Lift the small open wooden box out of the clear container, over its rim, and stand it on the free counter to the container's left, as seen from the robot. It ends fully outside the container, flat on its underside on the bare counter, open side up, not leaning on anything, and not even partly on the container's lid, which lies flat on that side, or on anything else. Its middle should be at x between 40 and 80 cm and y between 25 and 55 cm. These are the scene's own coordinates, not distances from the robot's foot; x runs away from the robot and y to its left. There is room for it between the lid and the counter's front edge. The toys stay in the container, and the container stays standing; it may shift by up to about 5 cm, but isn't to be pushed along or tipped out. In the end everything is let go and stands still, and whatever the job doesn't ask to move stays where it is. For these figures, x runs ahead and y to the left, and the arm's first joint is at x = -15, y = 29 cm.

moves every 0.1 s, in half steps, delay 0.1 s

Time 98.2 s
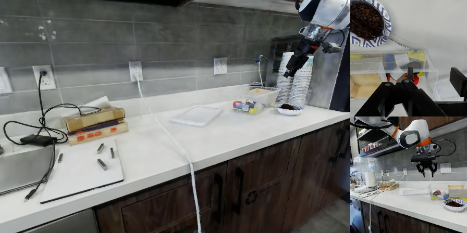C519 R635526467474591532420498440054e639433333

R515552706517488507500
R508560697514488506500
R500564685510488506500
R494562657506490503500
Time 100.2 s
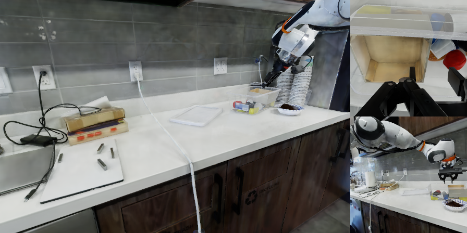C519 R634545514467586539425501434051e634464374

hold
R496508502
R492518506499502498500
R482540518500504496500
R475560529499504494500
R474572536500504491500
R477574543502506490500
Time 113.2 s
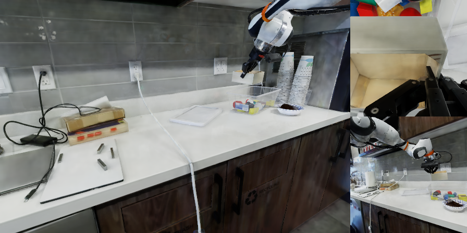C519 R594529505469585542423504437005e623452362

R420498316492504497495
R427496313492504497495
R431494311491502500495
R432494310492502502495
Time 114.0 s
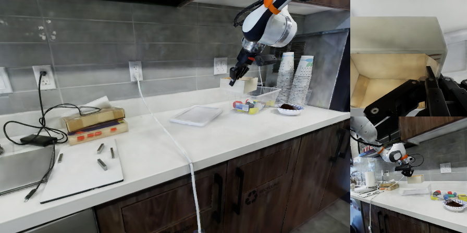C519 R565533459472589537423502437005e623435335

R444564344495502503495
R452590360
R471612398
R484624427
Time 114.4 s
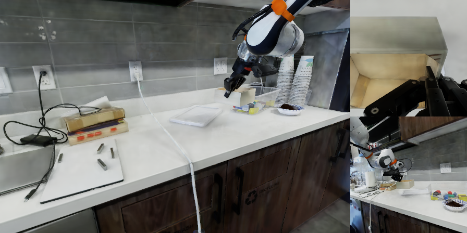C519 R553544436472589535423501436005e624433329

R497616463
R502606486
R505582502
R507564510
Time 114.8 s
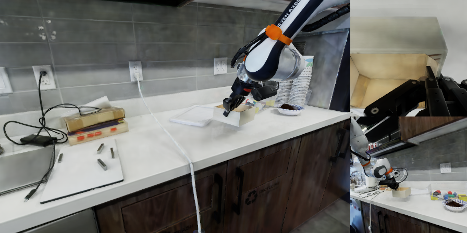C519 R551562428472589535422500437005e618436332

R507542514
R505530513
R503518514
R500512513
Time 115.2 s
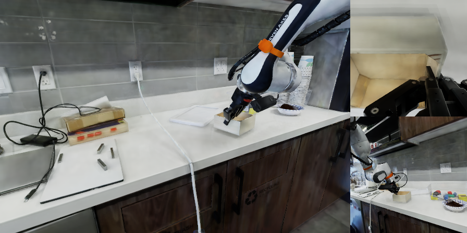C519 R552570428472589535422500438005e615439337

R500504513
R500500513
R500496513
R500496513
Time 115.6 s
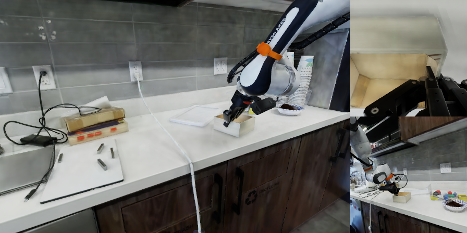C519 R552572428472589535422500438005e614440339

R502496512
R502496512
R501496511
R502496508
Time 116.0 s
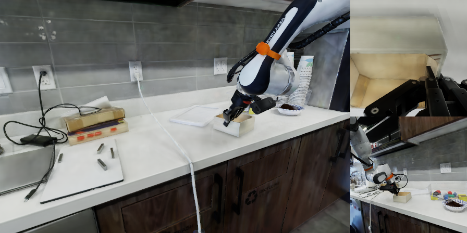C519 R552571429472589535422500438005e614440339

R499498503
hold
hold
R500502496
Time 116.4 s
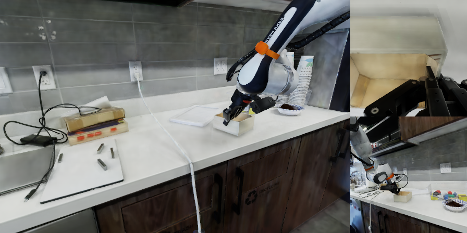C519 R552571430472589536422500438005e614440340

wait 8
R500502500
R500508500
R500512500
R501518502
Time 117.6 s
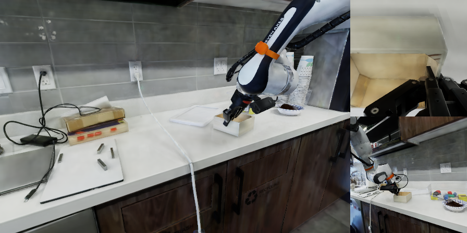C519 R552572429472589535422500438005e614440340

R501522502
R501526502
R501530502
R502532504
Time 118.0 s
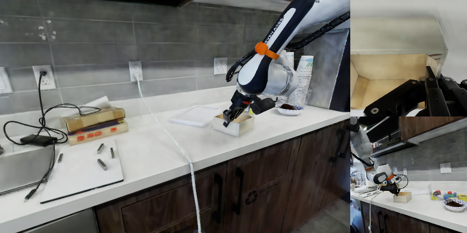C519 R552572429471589534422499437005e615440340

R500500500500500500495
hold
hold
hold
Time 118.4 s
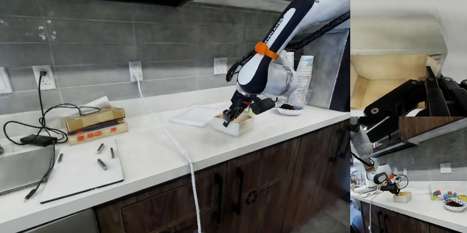C519 R552572429471589534422499437005e615440341

R500500500500500500521
R500500500500500500521
R500500500500500500520
R502502499500500500510
